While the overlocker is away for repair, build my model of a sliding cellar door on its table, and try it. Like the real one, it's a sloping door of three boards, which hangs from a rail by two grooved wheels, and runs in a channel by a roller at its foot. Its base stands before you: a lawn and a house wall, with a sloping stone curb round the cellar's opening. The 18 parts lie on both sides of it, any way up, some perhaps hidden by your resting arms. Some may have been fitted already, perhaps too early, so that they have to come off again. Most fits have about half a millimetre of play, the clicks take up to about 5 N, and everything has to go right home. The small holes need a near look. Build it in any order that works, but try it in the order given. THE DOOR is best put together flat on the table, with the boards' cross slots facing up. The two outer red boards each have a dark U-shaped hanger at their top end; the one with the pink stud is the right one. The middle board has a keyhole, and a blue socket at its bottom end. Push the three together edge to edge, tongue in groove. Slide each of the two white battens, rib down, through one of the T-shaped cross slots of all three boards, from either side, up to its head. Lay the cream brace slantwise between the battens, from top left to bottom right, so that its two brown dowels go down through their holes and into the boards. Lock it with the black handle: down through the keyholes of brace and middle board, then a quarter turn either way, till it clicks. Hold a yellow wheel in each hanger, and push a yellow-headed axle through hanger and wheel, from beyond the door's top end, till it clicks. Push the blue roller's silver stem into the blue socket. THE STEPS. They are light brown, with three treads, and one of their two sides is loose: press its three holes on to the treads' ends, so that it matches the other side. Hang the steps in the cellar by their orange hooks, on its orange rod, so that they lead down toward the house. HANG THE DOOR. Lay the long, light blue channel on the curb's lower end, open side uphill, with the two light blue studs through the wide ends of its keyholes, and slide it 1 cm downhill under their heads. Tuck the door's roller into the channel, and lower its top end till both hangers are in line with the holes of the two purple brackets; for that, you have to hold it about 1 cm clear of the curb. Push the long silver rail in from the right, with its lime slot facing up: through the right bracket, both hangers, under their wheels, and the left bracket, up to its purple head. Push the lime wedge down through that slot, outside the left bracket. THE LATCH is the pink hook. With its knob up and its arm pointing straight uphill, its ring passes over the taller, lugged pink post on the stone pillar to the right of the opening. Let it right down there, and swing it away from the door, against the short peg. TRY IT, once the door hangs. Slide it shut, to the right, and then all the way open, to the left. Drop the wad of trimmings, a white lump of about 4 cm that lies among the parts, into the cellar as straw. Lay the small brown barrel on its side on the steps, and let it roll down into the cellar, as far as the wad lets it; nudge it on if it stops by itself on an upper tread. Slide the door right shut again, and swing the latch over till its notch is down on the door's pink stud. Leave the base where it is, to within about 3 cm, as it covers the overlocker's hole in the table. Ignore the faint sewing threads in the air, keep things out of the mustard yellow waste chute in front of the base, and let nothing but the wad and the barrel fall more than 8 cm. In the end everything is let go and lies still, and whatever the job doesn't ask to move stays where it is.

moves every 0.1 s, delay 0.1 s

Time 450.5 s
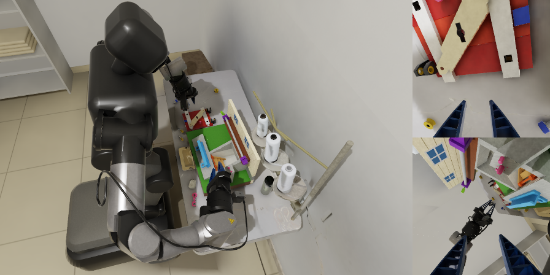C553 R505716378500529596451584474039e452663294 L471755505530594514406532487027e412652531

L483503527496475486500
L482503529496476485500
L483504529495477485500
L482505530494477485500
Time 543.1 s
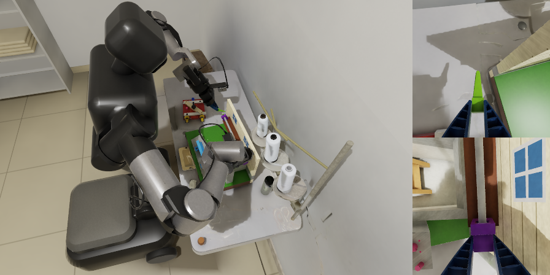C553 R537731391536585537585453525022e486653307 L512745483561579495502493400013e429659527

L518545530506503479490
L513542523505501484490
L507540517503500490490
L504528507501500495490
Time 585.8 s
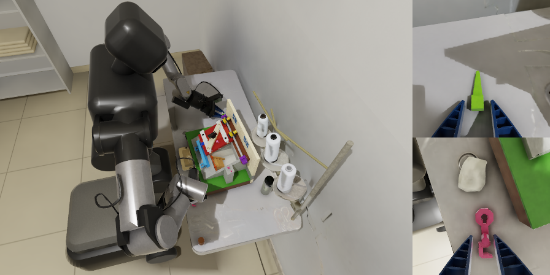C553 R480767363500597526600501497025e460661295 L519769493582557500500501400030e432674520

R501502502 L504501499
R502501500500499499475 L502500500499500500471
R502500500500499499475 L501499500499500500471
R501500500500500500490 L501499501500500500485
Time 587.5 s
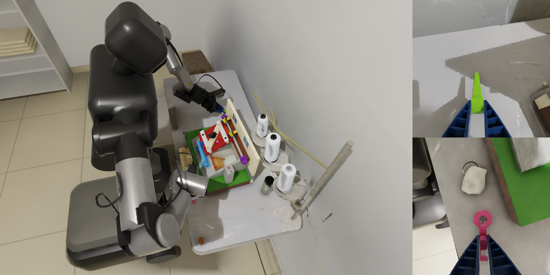C553 R482757363501597524600498508008e463656294 L518757491575567499502497400013e435662525

R512482508499488495492 L498468484496500511490
R507488504498491496492 L493480490497500510490
R514485510498485494492 L500471485497500510490
R509491507498487496492 L490480486497498514490
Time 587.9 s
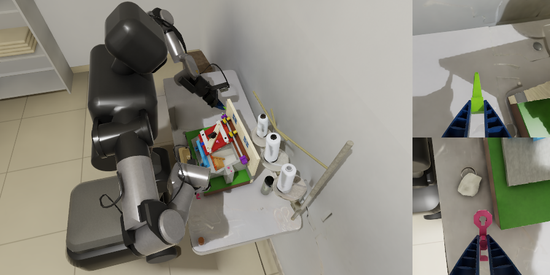C553 R486752365503598521596492525008e467654295 L515747486562578496504492400013e441647526

R515486512498484494492e509506505 L495461476496498518490
R518482512495475492492 L486455471495496527490
R525477518496472491492 L487442464494496532490e528450480
R525477517495471491492 L484437457494495535490e532459474
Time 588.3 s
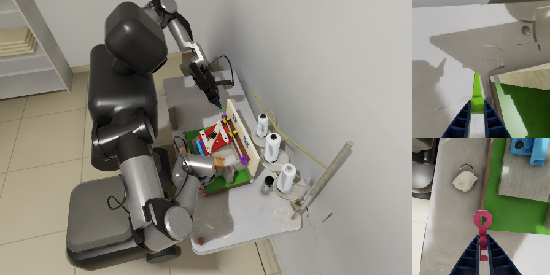C553 R493745370506598517582485556008e473655299 L512735479540591495512489401013e450633522

R525477517494471492492 L482431448492494538490e537466467
R524477518494471493492 L484438440492496534490e540476464
R526478517494471492492 L488448438493498528490e540486462
R525478516494471493492 L496469452495500515490e529495472
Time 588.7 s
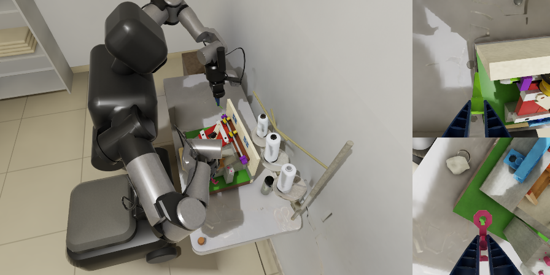C553 R503737376511599511548485587008e483655305 L507717462502599490524490403013e460626514

R524478515493472494492 L504493476499500503490
R526478515492472494492e527484521 L500503494
R525478516492471494492e527480522 L499502498
R526478515492472494492
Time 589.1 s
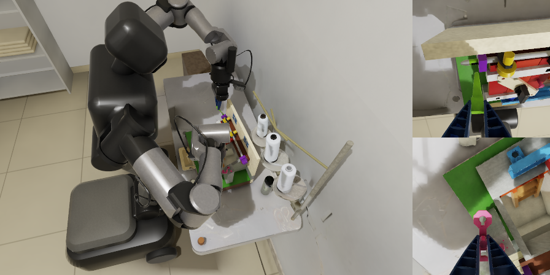C553 R513728381515599505505494600008e492652313 L508715456500599488524489404013e466625508

R523481514492473495492
R518491512494479497492
R513501509495485498492e512488514
R506508504497492499492e508487509
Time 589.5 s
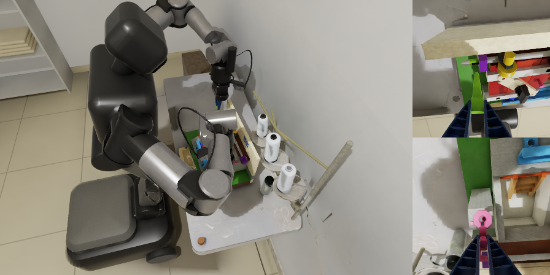C553 R520725386519598501473504596008e498648320 L508715456499599489524489404013e466625508

R504508501499497499492
R502505499
hold
hold
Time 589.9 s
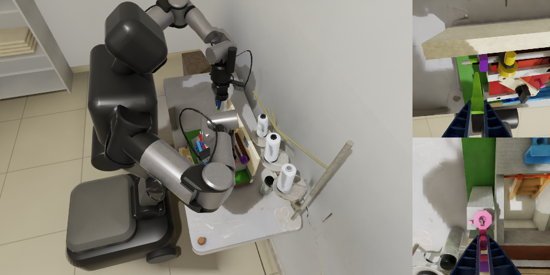C553 R521726386519598500470505595008e500646321 L508715456499599489524489403013e466625508

hold
L501502500499499500490
L501504501498498499490
L502505501
L502505501
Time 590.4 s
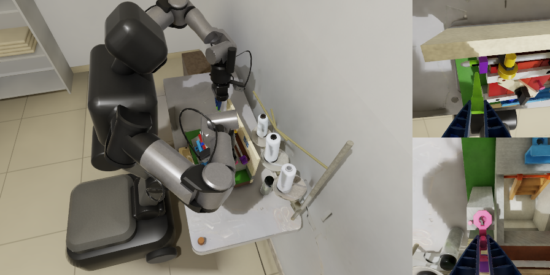C553 R521727386519598500470505595008e500646321 L508717457500599487525488404013e465626509

L503505500
L503504500
L503504500
L503504500
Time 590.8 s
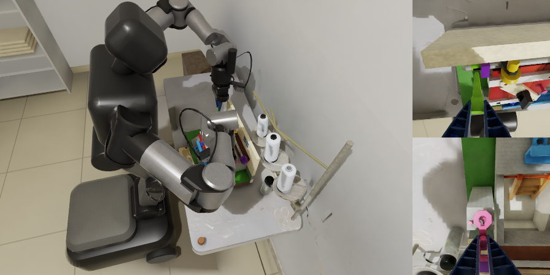C553 R521727386519598501470505595008e500646321 L509718457500599487526488404013e466627509

L503505500
L503505500
L503506500
L503505500
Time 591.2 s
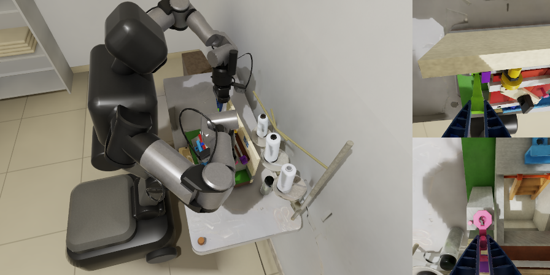C553 R521727386519598501470505595008e500646321 L510720457500599487526488404013e467628508

L503505500
L503505499
L503505500
L503505500
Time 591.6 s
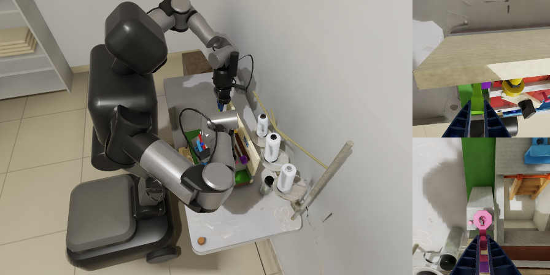C553 R521727386519598501470505595008e500646321 L511722457500599487526488404013e467629507

L503506500
L503506500
L503505500
L503505500
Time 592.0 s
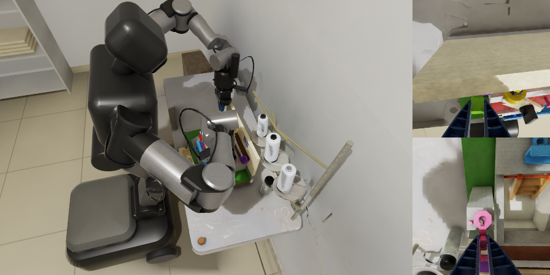C553 R521727386519598501470505595008e500646321 L512724457500599487526488404013e468630507

L503506500
L500500500
L500500500
hold
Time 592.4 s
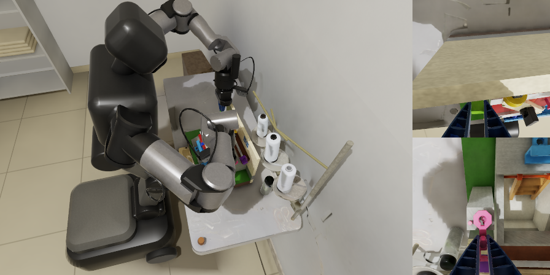C553 R521727386519598501470505595008e500646321 L512725457500599488525488404013e468631507

hold
hold
L500500500500500500514
L500500500500500500506
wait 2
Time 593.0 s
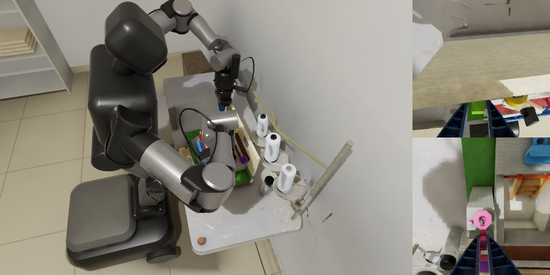C553 R521727386519598501470505595008e500646321 L512725457500599488525488404019e468631507

hold
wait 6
R501501501503500500492
R502502502506500500492
R502502499503501500492
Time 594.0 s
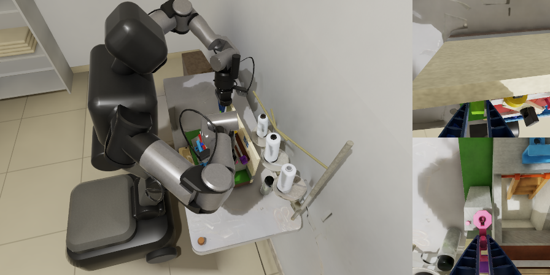C553 R521727387519598505470501595008e499646320 L512725457500599488525488404019e468631507

R502502499e502489501
R502503500e504487503
R504501498
R503501499
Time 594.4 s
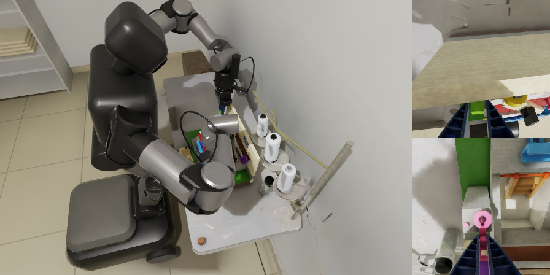C553 R521728387519598505470501595008e499644320 L512725457500599488525488404019e468631507

R503501500
R503502500
R502502501e502492502
R501503500e503491503
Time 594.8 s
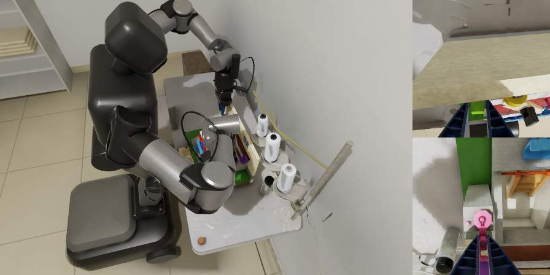C553 R523729387520598505471501596008e499643320 L512725457500599488525488404019e468631507

R501502500
R501503500
R501502500
R501502501
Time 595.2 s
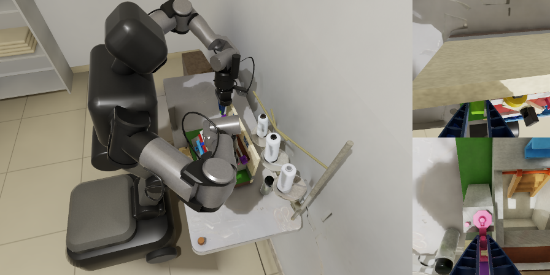C553 R523730387519598505470501596008e500642321 L512725457500599488525488404019e468631507

R501503501
R501504500
R501503500e502494502
R500500500
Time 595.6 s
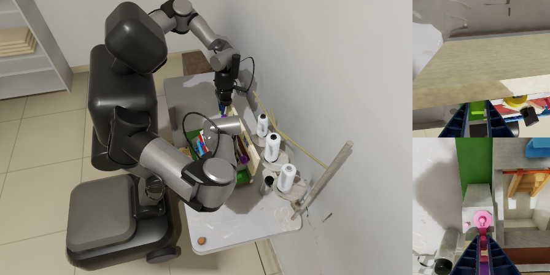C553 R523731387520598505470501595009e500642322 L512725457500599488525488404019e468631507

hold
hold
hold
R500500499502504500492
R500500498505508500492
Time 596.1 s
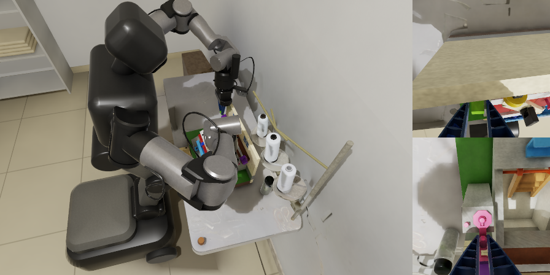C553 R524731387520598506472500596009e500640321 L512725457500599488525488404019e468631507

R500500497506509500492
R500500497506509500492
R500500497507512501492
R500500496508515502492
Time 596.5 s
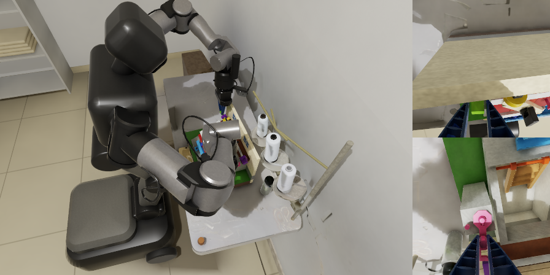C553 R524731386520597512488491599009e497640317 L512725457500599488525488404019e468631507

R500500496508516502492
R500500496508516502492
R500501496509516503492
R499501496508516503492
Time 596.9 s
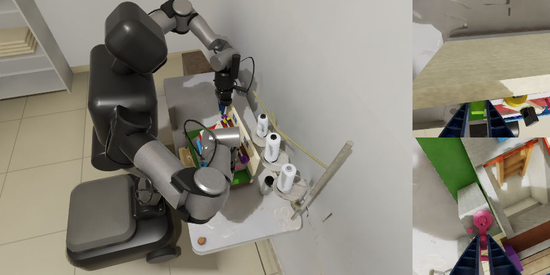C553 R524731385521596519512479597008e494639312 L512725457500599488525488404019e468631507

R499500498505510501492
R499500498505508501492
R499501498506512502492
R499501498505510502492
